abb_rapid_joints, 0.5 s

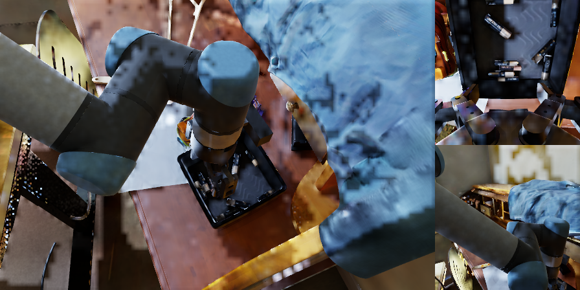R joints -205 -62 100 -123 -96 -49, 575 -151 86, -13 -5 -99, 41 -91 0, 80. Camera 574 -409 704, 4 46 -89, 100 -8 0
MoveAbsJ [-205.2,-61.8,100.2,-123.1,-96.0,-49.2], vmax, fine, tool0;
g_MoveTo 79.8;

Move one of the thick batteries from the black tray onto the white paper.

MoveAbsJ [-205.2,-60.5,101.2,-125.5,-95.9,-49.3], vmax, fine, tool0;
g_MoveTo 72.8;
